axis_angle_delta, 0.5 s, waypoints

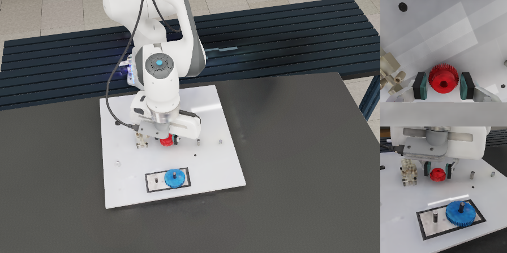R 366 -33 18, 0 0 -100, 55 84 0, 41. Camera 1055 -143 985, -59 15 -80, 27 96 -1

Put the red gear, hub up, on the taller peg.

position: 4.5 -0.3 3.8; rotation: -0.27 -0.96 -0.07 0.2; gripper: 0.0
